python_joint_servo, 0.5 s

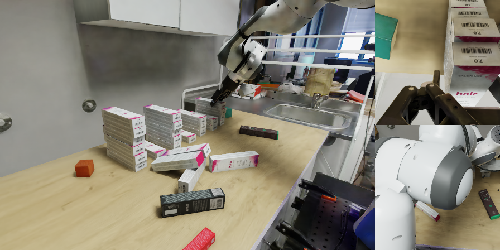R joints -25 30 2 -106 44 161 -66, 697 -288 105, 56 4 -83, -5 100 1, 65. Camera 135 569 365, 62 -70 -35, -75 -66 2
arm.servo_j([-0.442, 0.519, 0.043, -1.842, 0.776, 2.816, -1.157])
arm.gripper.move(0.065)

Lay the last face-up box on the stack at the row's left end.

arm.servo_j([-0.423, 0.408, 0.012, -1.913, 0.737, 2.769, -1.112])
